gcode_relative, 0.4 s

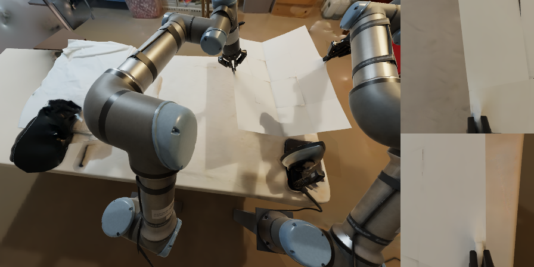R 802 -533 226, 18 27 -94, 9 -96 -26, 9. L 699 -70 230, 12 -25 -96, 8 -96 26, 9. Camera 78 3 769, 41 9 -91, 11 -99 -5

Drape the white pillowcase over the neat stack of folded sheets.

T1 G91 G1 X0.0 Y-14.6 Z-87.2 A0.0 B0.0 C0.0 S0.0
T2 G91 G1 X-2.0 Y2.4 Z-86.3 A0.0 B0.0 C0.0 S0.3
